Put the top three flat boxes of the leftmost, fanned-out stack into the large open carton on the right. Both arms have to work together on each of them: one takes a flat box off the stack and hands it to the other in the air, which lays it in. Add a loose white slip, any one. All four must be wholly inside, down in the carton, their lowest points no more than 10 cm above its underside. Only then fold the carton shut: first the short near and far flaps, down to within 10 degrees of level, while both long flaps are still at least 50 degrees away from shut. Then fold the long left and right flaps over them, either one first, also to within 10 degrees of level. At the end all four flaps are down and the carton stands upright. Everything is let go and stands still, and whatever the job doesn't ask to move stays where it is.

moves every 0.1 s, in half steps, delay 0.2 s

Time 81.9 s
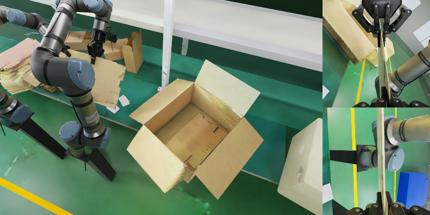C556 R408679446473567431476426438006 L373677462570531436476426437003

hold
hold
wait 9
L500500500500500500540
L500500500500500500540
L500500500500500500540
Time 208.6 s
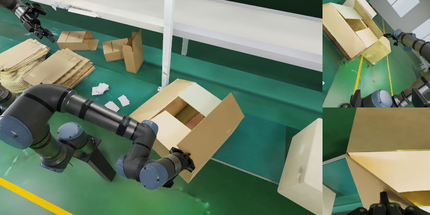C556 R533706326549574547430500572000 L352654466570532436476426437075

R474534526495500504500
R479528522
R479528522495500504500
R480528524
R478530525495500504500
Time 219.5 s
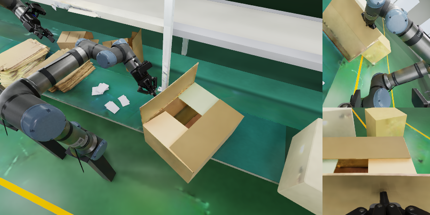C556 R498692397556560443429500429000 L352654466570532436476426437075

R525514472504500505500
R525522472507500506500
R527526471507500506500
R527528471508500508500
R527530471508500508500
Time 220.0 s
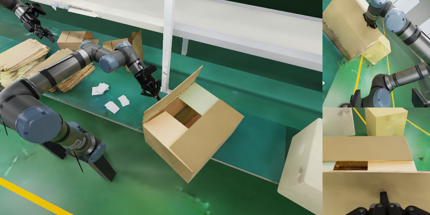C556 R502694392555563445429500429000 L352654466570532436476426437075

R523524477505500507500
R521526478505500507500
R521528478505500507500
R521532478507502506500
R522534475507502506500
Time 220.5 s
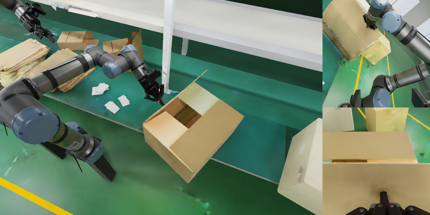C556 R506698389552567447429500429000 L352654466570532436476426437075

R524536474507502506500
R524536474507500506500
R519530479506500504500
R519530479507500506500
R519532479507500506500
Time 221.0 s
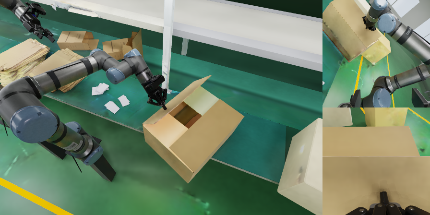C556 R509703385550570449429500430000 L352654466570532436476426437075

R521534478507500506500
R523536477505500507500
R523534477505500507500
R521532478505500507500
R519530479505500507500
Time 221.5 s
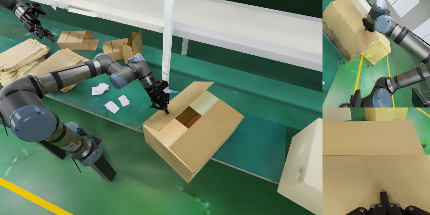C556 R512708382548573451429500430000 L352654466570532436476426437075

R517528479506500504500
R516526482506500504500
R514524483506500504500
R513520485
R511518486
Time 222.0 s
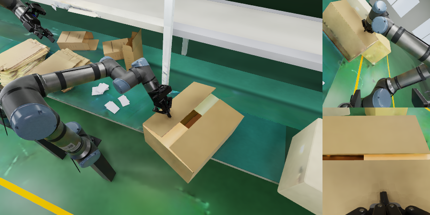C556 R515712379546575453429500430000 L352654466570532436476426437075

R510516489503500503500
R510516489
R509514490
R509512490502500504500
R507510491
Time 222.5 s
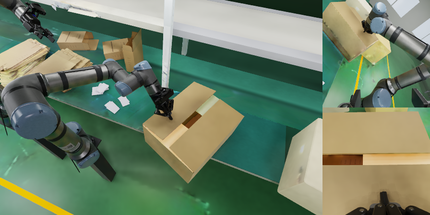C556 R516715378545577454429500430000 L352654466570532436476426437075

R508510492
R506508493
R507506495503500501500
R507504495
R505506496
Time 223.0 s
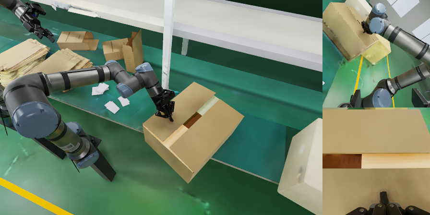C556 R517717377544577455429500430000 L352654466570532436476426437075

R505506496
R505506496
R504506494503500501500
R504506494
R504506494
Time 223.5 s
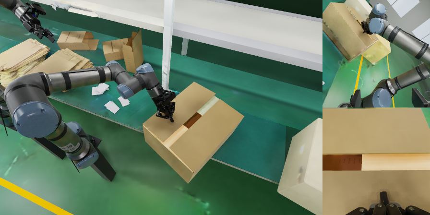C556 R518717376544578455429500430000 L352654466570532436476426437075

R504506494
R504506494
R505504496501500502500
R503504497
hold
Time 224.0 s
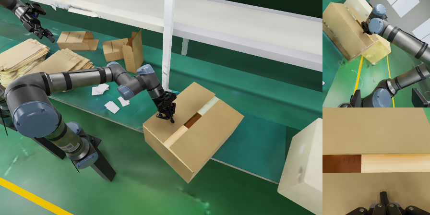C556 R518718376544578456429500430000 L352654466570532436476426437075

hold
hold
hold
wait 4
R492462508500500500540
R485424515500500500540
